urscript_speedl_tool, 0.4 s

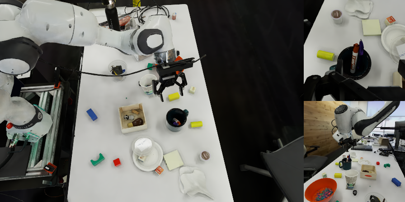R 86 763 401, 20 77 -61, -95 -1 -32, 88. Camera 999, 0 89 45, 100 1 0

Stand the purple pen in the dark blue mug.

speedl(in_tool([0.002, 0.000, 0.001, 0.00, 0.00, 0.00]), a=5)
rq_move(1)
